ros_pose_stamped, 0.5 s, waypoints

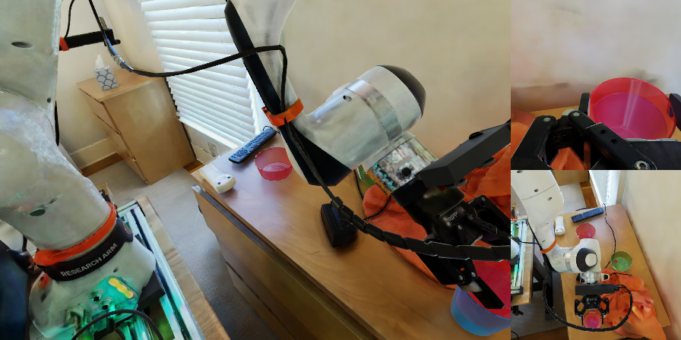R 432 -454 107, -7 -88 -48, -100 8 1, 77. Camera 115 -424 464, 39 69 -61, 80 -58 -15
pose: {position: {x: 0.4324, y: -0.4542, z: 0.1074}, orientation: {x: 0.584, y: -0.630, z: 0.345, w: 0.378}}
gripper: {position: 0.0767}

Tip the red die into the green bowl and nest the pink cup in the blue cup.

pose: {position: {x: 0.4354, y: -0.4553, z: 0.1040}, orientation: {x: 0.584, y: -0.628, z: 0.350, w: 0.377}}
gripper: {position: 0.0366}
